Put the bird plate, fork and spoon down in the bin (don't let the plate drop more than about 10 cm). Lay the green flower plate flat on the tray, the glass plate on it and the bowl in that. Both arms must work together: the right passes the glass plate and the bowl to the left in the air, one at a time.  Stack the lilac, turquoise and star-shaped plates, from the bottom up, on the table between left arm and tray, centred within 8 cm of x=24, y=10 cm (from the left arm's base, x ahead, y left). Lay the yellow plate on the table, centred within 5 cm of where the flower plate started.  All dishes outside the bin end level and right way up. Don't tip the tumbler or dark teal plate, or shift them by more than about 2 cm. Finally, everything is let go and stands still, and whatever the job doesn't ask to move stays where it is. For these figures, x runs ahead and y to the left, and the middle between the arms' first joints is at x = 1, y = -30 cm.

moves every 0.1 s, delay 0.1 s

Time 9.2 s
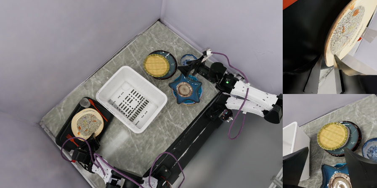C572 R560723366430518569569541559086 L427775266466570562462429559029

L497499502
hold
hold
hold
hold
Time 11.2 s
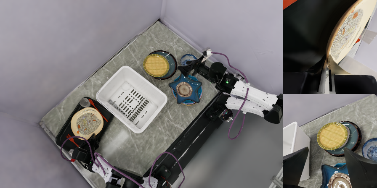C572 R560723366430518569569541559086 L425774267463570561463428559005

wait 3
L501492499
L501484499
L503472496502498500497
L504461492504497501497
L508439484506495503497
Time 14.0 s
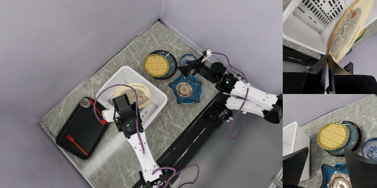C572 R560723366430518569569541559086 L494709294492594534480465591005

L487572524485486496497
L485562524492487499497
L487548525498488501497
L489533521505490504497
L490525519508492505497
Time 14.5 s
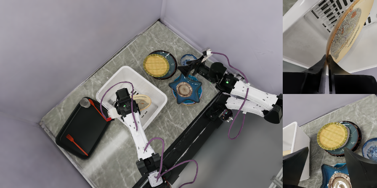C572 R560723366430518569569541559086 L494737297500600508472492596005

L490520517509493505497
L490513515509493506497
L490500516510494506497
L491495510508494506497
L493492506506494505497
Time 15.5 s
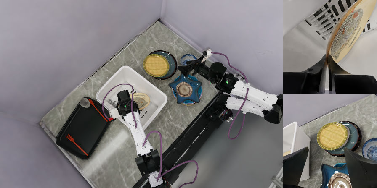C572 R560723366430518569569541559086 L493748300498599513469487594005

L495490502503497503497
L496493502502498502497
L499494503
L500494503
L500494503
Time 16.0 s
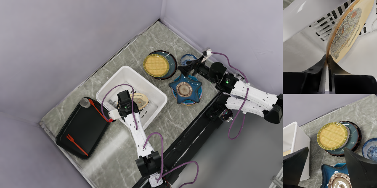C572 R560723366430518569569541559086 L492748300494599513465486593005

L500495503
L500495503
L500496503
L500496503
L500497502
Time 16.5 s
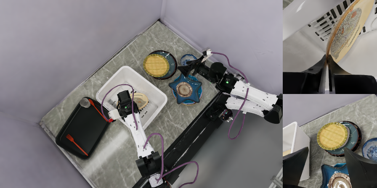C572 R560723366430518569569541559086 L492747300494599514465485593005

L501499501
hold
hold
hold
hold
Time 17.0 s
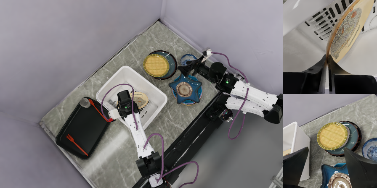C572 R560723366430518569569541559086 L492746301494599515465484592005

hold
hold
L499500500500500501529
L499500500500500501529
L499501499499500501525
L499507497497499500500
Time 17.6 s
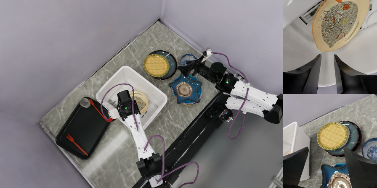C572 R560723366430518569569541559086 L492743302493598519466480592032

L500507493494499499500
L502501491493499499500
L502491488493500499500
L503484486493500499500
L498476475494502499500
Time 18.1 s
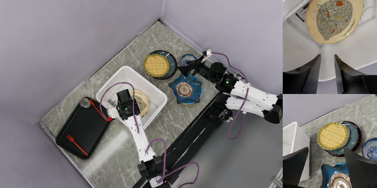C572 R560723366430518569569541559086 L491737303492597522466476591032

L493469464493504500500
L473470456494511503500
L454469452495517505500
L439483452494523507500
L433498455492527507500
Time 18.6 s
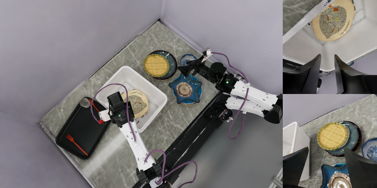C572 R560723366430518569569541559086 L481723294488596525474472592032

L433518459489530506500
L434533463487532505500
L435543463486533504500
L436543462487532504500
L438544462490532505500
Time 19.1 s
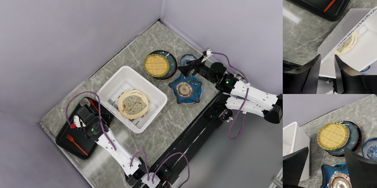C572 R560723366430518569569541559086 L453723279483595525504476597032

L439547461491531506500
L442555461493530507500
L444564462494528508500
L446572463495527509500
L445570465497526512500
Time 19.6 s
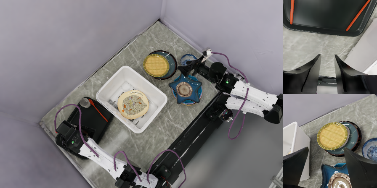C572 R560723366430518569569541559086 L432738263482596522534485593032

L446562469499524514500
L447556472500523515500
L454549478500520513500
L460548481499518511500
L470545486498514507500
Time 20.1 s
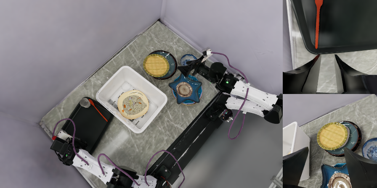C572 R560723366430518569569541559086 L415756249473593525556493582032

L479545488498512503500
L489538492498508500500
L496531495499505498500
L500527497499503496500
L503526498499502495500
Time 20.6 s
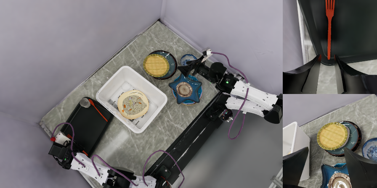C572 R560723366430518569569541559086 L407761246468591528565500576032

L504526497499502495500
L504526497499501495500
L505524497499501495500
L504518497499500495500
L502507498
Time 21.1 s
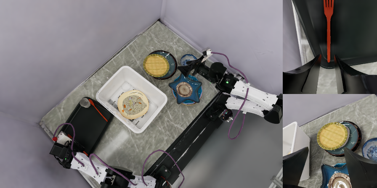C572 R560723366430518569569541559086 L408767246471592527566498575032

hold
L500495501
L500495501
L500495501
L500495500
L500495500
L500495500
L500495500
L499495501
L499495501
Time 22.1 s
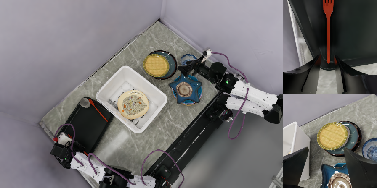C572 R560723366430518569569541559086 L408769245474593527566497575032

L499495501
L499497500
L500497500
L500497500
L500498500
L499497500
L498500502
L497502503
L495504505
L494507506
L494510507
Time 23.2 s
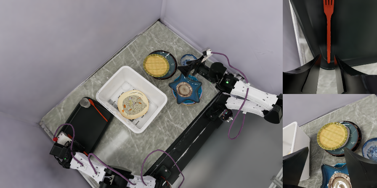C572 R560723366430518569569541559086 L407768246472592528566497575032

L496515507
L497521507
L497525507
L496527508
L496528507
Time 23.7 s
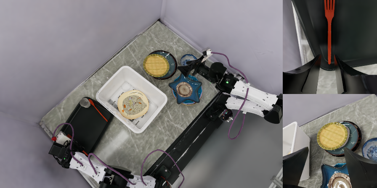C572 R560723366430518569569541559086 L406767246471592528566498575032

L496527507
L496525507
L497525506
L499527505
L500529505
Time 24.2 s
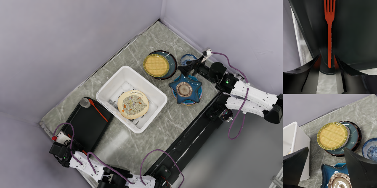C572 R560723366430518569569541559086 L405770247471591528566498575032

L501531504
L503534503498499497500
L505536503498499496500
L506533502498499496500
L505529502498499496500
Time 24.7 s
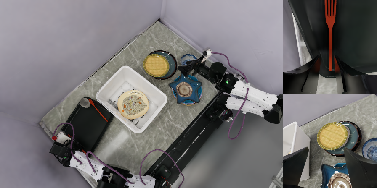C572 R560723366430518569569541559086 L404771248469591529567499575032

L505527502498499496500
L505526501498499496500
L505526501498499496500
L505526501498499496500
L505526501498499496500
L506524501498499496500
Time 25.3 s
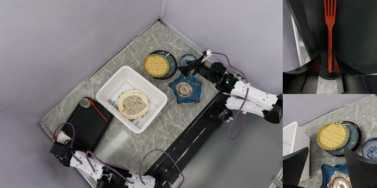C572 R560723366430518569569541559086 L404773248470591529567498575032

L505517500498499497500
L502507500
L500500500500500500500
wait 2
L500499500
L501498500
L501497500
L501497499
L501497499500500500468
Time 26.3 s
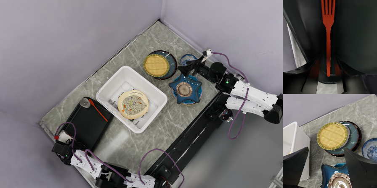C572 R560723366430518569569541559086 L405776248471592528566498575032

L501497499500500500468
L501497499500500500480
L501497500500500500494
L501497500500500500494
L501497499500500500494
L501498499
L501498500
L501497500
L501498499
L501498500
L501498500
L501498500
L501498500
L501498500
L501498500
L501498500
L501498500
L501498500
L501498499
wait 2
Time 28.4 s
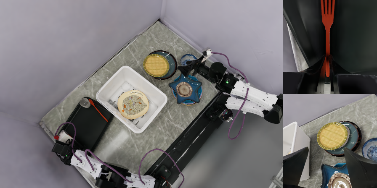C572 R560723366430518569569541559086 L405776248471592528566498575008

hold
hold
L499498500
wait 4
L499498500
L499498500
L499493500
L498487501
L498479501
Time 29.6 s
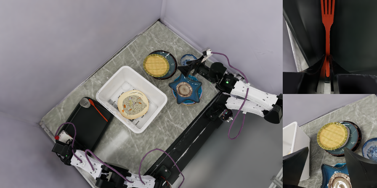C572 R560723366430518569569541559086 L406776248472592527566498575008

L496471501
L494463502501500503494
L493457503502500504494
L496443506502500505494
L501432508503500505494
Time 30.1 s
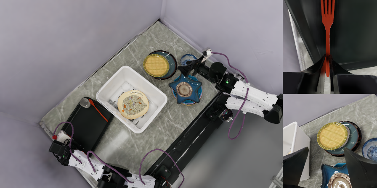C572 R560723366430518569569541559086 L406768248474593527566497575008

L513423516503500504494
L524419523502500503494
L540426531
L551436537
L561452539
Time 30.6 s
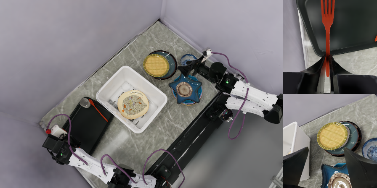C572 R560723366430518569569541559086 L412740255470590530567498574008

L562460539499497499494
L562467540499496500494
L560471541500495502494
L559477543500494502494
L558481544500494502494
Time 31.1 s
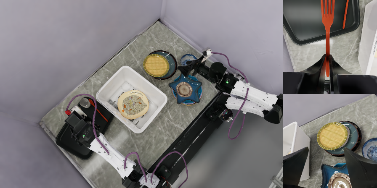C572 R560723366430518569569541559086 L439725274473591530571498571008

L558490546500493502494
L556495547500493502494
L555506548501492502494
L553514548501492502494
L547533546500491502494
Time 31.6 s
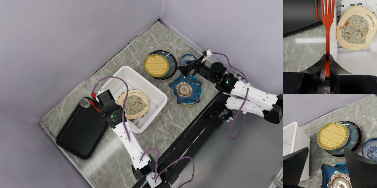C572 R560723366430518569569541559086 L467722292474592530572498569008

L543550545499491501494
L531570539499491501494
L522578537501491502494
L509580532503491503494
L503574530506492504494
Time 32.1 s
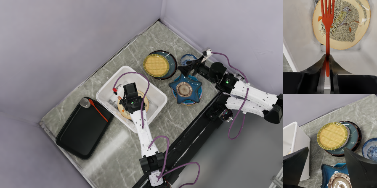C572 R560723366430518569569541559086 L488741301476595522569501572008

L496561529508494505494
L492553526507495505494
L490542524507496505494
L490539521505497505494
L491532516503498504494
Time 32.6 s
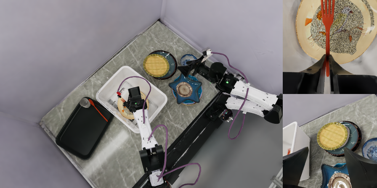C572 R560723366430518569569541559086 L490759305474594524566499575008

L492525513502498504494
L493519511501498504494
L493517509501498503494
L494517508500498503494
L494517507500498503494
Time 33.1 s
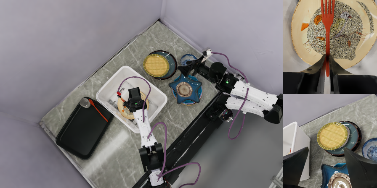C572 R560723366430518569569541559086 L489762307473593526566497575008

L495516505499499503494
L497511503
L497506502
L498505500
L498505500
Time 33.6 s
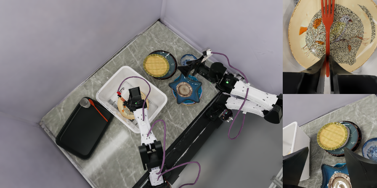C572 R560723366430518569569541559086 L488765308471592526565499576008

L498505500
L498504500
L498503500
L498502500
L499501499
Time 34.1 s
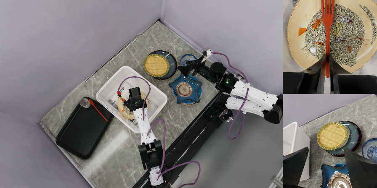C572 R560723366430518569569541559086 L488766308471592526565499576008

hold
hold
hold
hold
L500498499500500500526
L501496499500500500526
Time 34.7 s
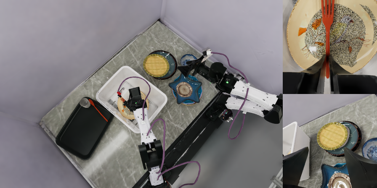C572 R560723366430518569569541559086 L488766308471592526565499576009

L501496499500500499522
L503492500
L506484498
L509477496
L512468493
L514459491
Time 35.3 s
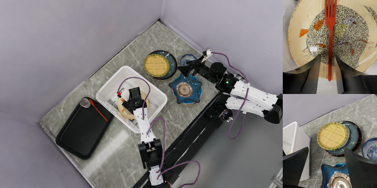C572 R560723366430518569569541559086 L487768307469592524564502576032

L512438490503501498500
L507417490506501498500
L497397492508500497500
L489389489508500496500
L477395482506501495500
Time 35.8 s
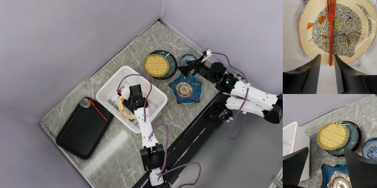C572 R560723366430518569569541559086 L488752308469592525564501577032

L470408471503502493500
L462433461500503492500
L456457457497505490500
L452486453495506489500
L449500455495507488500
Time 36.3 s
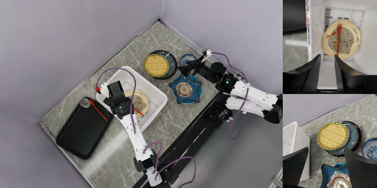C572 R560723366430518569569541559086 L467722303466588533560493580032

L452513459497509488500
L453516467500510489500
L456525474502510490500
L457530482504510491500
L459537492505510493500
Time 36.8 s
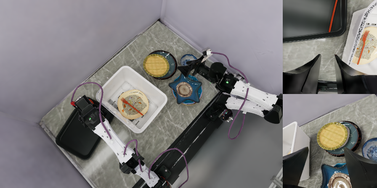C572 R560723366430518569569541559086 L441733286476594525557493582032

L461544499505510493500
L469551509506511494500
L475555518506511495500
L490547530508513497500
L501540539510514498500
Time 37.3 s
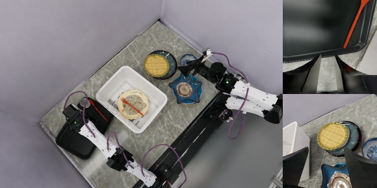C572 R560723366430518569569541559086 L425758283485596522561491579032

L516524543510514498500
L525508545511515499500
L529493543511514500500
L528484536511513499500
L519477524510509499500
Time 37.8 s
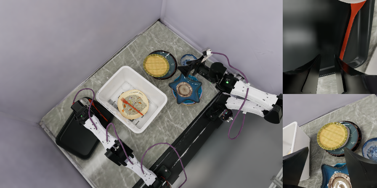C572 R560723366430518569569541559086 L430773294489596526570489571032

L509472515510506500500
L505472509509504499500
L506471507508504499500
L506470507508504499500
L506470507508504499500
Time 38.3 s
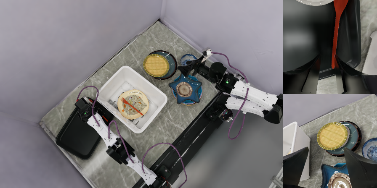C572 R560723366430518569569541559086 L432775297490595528572488568032

L505470506508503499500
L504472505506503500500
L503479502504502500500
L502491500
hold
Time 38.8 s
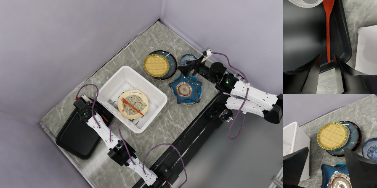C572 R560723366430518569569541559086 L433767300490593535574483565032

L499505498
L498504499
L498505500
L499506501
L500507500
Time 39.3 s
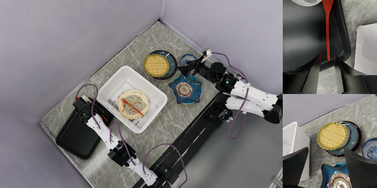C572 R560723366430518569569541559086 L433765299491593536574482564032

L500508500
L500508500
L500507500
L500507500
L500507500
L500506500
L499503500
hold
